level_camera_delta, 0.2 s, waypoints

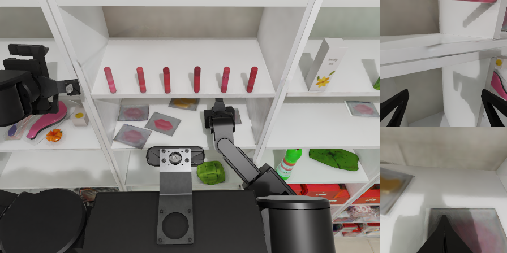R 109 700 667, 1 50 87, 100 -7 3, 0. L -317 377 476, 1 36 93, -2 93 -36, 100. Camera 715, 1 76 65, 100 -1 0

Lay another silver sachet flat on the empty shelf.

R491511462499491496500 L500500500500500500499
